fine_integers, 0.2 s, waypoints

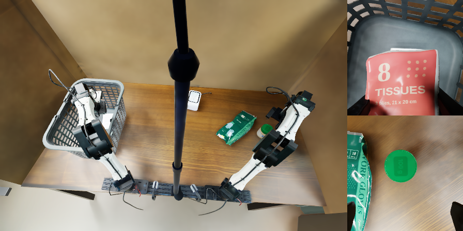R 352 -524 207, 23 -16 -96, -61 -79 -1, 101. L 374 474 167, 40 9 -91, 19 -98 -1, 50. Camera -147 15 979, 54 3 -84, 8 -100 1
35153,-52357,20689,28668,-9842,4140,10098,37402,47423,16717,-30069,-2832,-6399,5021

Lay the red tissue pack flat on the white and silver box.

35152,-52356,20714,28668,-9834,4143,10190,37479,47593,12538,-30294,-2667,-6488,4620
